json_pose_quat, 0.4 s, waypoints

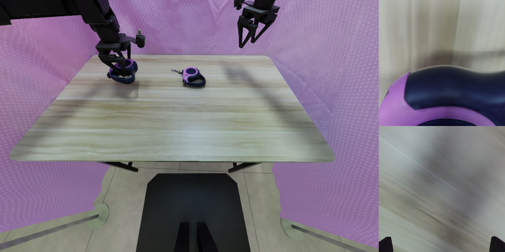R 701 -202 139, 0 0 -100, 58 -81 0, 67. L 625 272 82, -1 3 -100, -100 -7 1, 76. Base. Camera 219 23 327, 50 0 -87, 0 -100 0
{"right": {"position": [0.701, -0.202, 0.139], "rotation": [0.001, -0.952, -0.306, 0.000], "gripper": 0.067}, "left": {"position": [0.625, 0.272, 0.082], "rotation": [0.006, -0.730, 0.683, 0.012], "gripper": 0.076}, "base": [0.000, 0.000, 0.000]}

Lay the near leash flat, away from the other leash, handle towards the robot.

{"right": {"gripper": 0.068}, "left": {"position": [0.646, 0.322, 0.075], "rotation": [0.014, -0.693, 0.720, 0.012], "gripper": 0.036}}
